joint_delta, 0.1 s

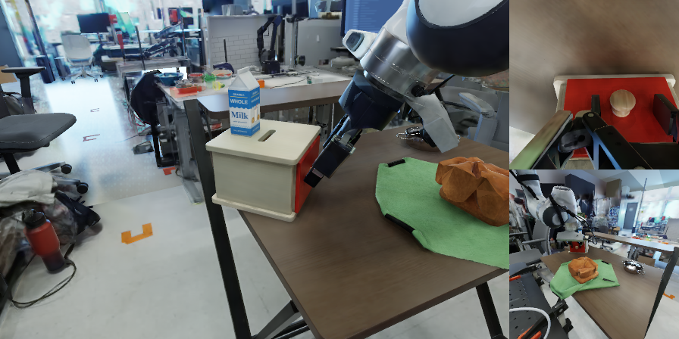R joints -9 43 25 -122 0 186 -39, 622 218 60, 34 33 -88, -71 71 0, 55. Camera 261 454 284, 84 -30 -46, -35 -94 -2

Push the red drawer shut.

R519521485524506502506499
